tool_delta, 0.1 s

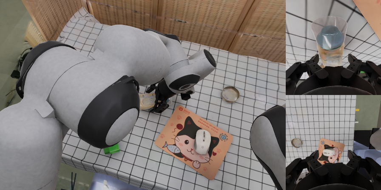R 332 591 159, 1 100 0, -30 1 -95, 85. L 28 824 395, -57 82 -8, 11 -1 -99, 85. Camera 860, 0 89 46, 100 0 0

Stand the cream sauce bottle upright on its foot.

R500500500500500500499 L507496504501501499501
